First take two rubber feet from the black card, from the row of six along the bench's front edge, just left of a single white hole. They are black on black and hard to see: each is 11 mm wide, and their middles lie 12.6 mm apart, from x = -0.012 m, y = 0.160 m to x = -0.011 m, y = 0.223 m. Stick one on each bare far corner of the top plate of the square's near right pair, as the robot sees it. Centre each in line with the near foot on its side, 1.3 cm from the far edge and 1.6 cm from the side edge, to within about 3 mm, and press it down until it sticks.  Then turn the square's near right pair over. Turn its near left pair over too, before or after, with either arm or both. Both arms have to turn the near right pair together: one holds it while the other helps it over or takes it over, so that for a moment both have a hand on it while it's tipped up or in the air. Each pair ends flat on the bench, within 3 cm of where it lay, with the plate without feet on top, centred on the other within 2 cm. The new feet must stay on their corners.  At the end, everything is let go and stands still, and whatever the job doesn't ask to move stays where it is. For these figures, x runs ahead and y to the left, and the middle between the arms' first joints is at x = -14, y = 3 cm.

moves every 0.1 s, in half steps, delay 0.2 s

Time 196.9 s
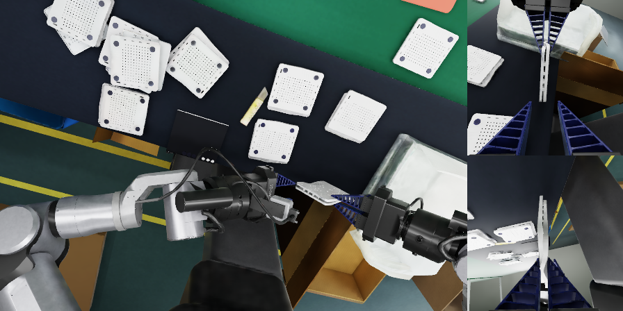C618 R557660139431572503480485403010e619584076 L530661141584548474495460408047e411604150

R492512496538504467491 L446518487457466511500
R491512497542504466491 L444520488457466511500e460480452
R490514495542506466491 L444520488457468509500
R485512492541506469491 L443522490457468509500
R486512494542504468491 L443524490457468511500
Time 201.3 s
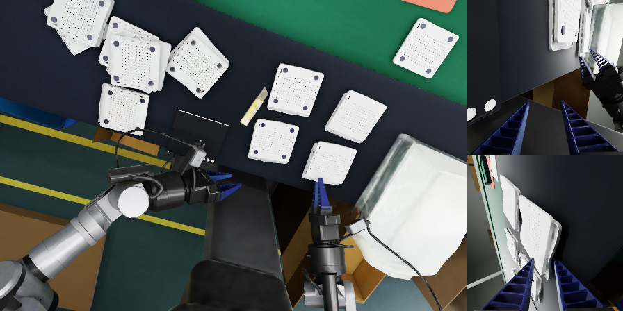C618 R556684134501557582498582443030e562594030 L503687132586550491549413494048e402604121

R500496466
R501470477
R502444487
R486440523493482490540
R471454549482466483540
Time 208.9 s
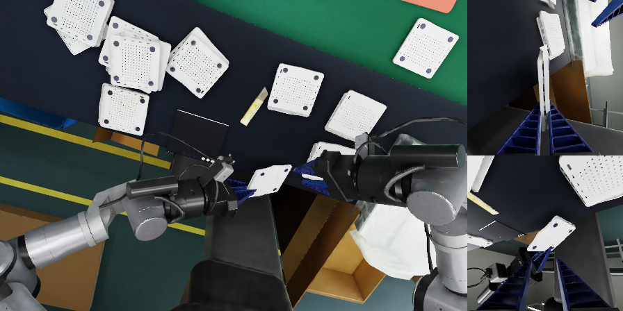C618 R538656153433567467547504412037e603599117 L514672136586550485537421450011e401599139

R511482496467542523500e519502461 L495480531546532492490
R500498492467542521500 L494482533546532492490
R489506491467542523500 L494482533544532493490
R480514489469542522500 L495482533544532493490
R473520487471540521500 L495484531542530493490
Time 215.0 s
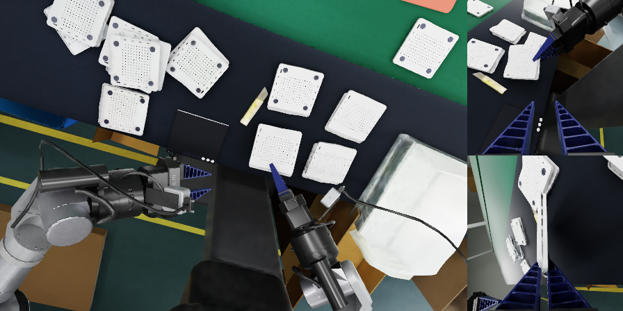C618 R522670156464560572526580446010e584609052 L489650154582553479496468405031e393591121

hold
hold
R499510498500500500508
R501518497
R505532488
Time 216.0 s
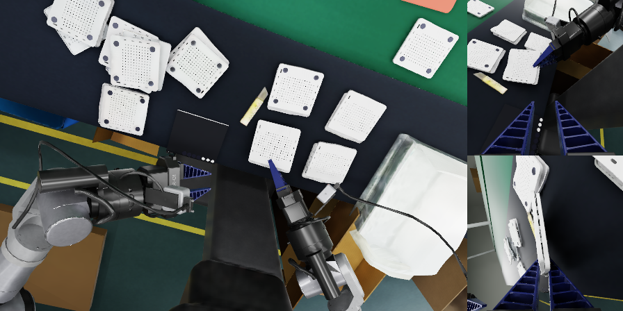C618 R522678154464557574524582448015e582609051 L489650154582553479496468405031e393593120

R507532487495500497508
R507520489495498497500
R506514492495500497508
R506514492
R504512492
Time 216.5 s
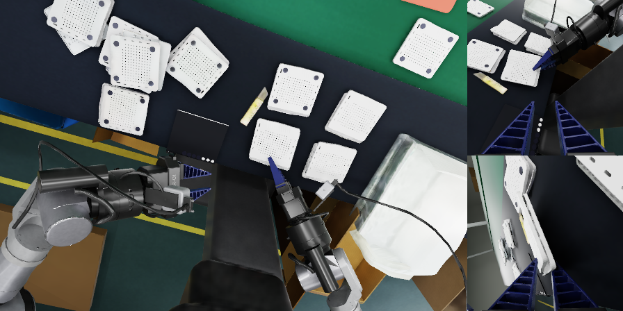C618 R523682153464558573525581447021e582610051 L489650154582553479496468405031e393593120

R504510492
R504510492
R505508494
R503506497
R503504497
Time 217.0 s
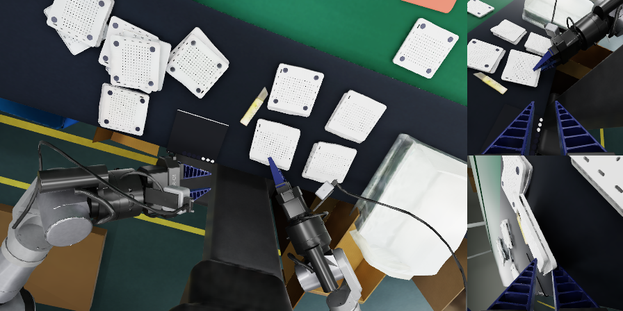C618 R523682152465559572525581446022e581610051 L489650154582553479496468405031e393593120

R503504497499500498508
R503504495499500498514
R504502492500500500512
R504494492503498501506
R508496485
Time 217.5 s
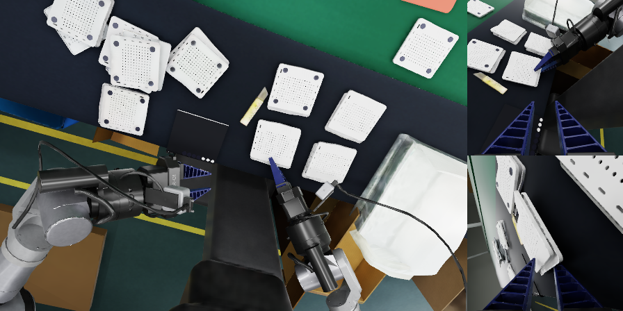C618 R524684151465560572526580446033e582608050 L489650154582553479496468405031e393593120

R508496479
R509496474
R512496471
R513494469
R508472479
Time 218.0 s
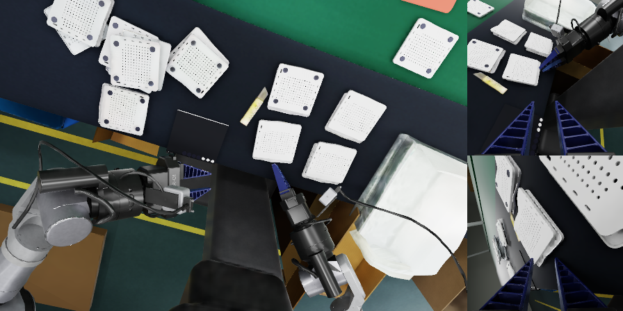C618 R527684145465560572526580446033e584605047 L489650154582553479496468405031e393593120

R503450491
R509424495
R520416490
R529422487
R535430485
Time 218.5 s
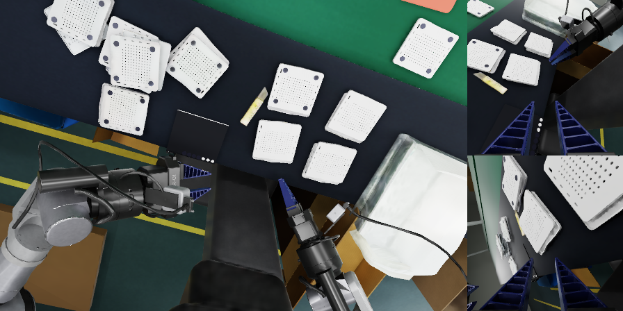C618 R532673139465561571528579445033e589596041 L489650154582553479496468405031e393593120

R526448490
R513462496
R503476503
R497486505
R494488506
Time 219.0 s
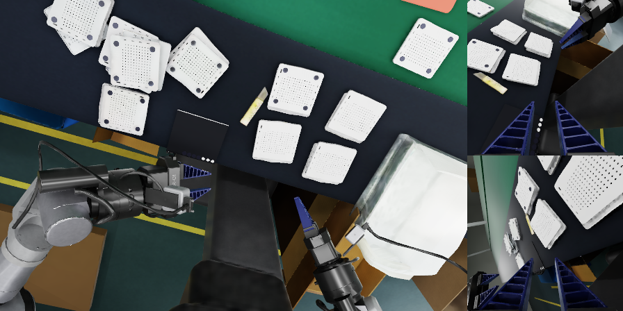C618 R538664135465561571528579445033e595585037 L489650154582553479496468405031e393593120

R494490506
R494490508
R494490508
R495490506
R497494503
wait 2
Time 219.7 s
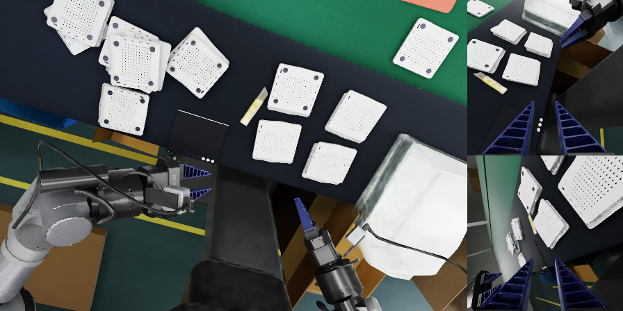C618 R538662136465560572527580446033e595585037 L489650154582553479496468405031e393593120

hold
hold
hold
hold
hold
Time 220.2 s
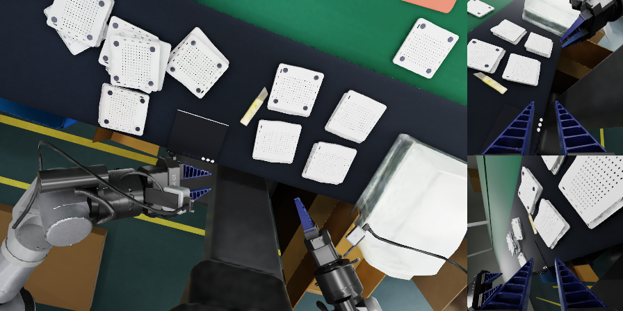C618 R538662136465560572527580446033e595585037 L489650154582553479496468405031e393593120

hold
hold
hold
hold
hold
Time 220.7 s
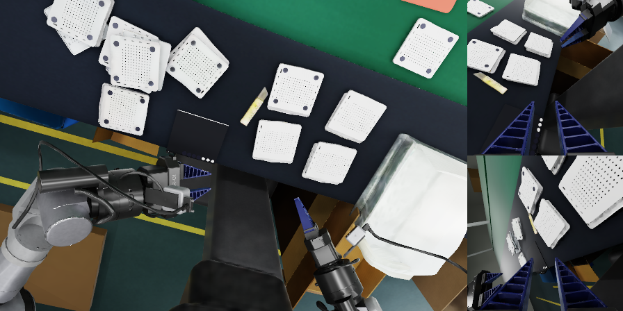C618 R538662136465560572527580446033e595585037 L489650154582553479496468405031e393593120

hold
hold
hold
hold
hold
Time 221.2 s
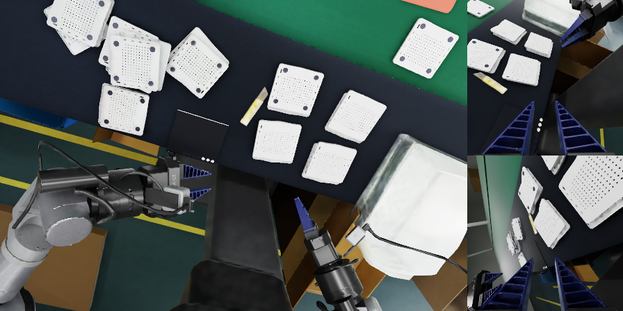C618 R538662136465560572527580446033e595585037 L489650154582553479496468405031e393593120

done
